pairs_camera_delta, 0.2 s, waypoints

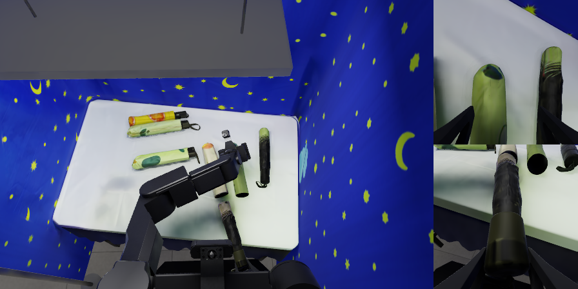R 93 442 1179, -26 -62 74, 96 -24 14, 43. L 82 27 1314, 20 -21 96, 93 -27 -26, 69. Camera 1287, 1 -44 -90

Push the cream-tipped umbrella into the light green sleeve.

R: position x=+33 y=+0 z=+4 rotation rx=-0.1 ry=+2.3 rz=+5.0 grip=-43 | L: position x=+0 y=+0 z=+0 grip=+1
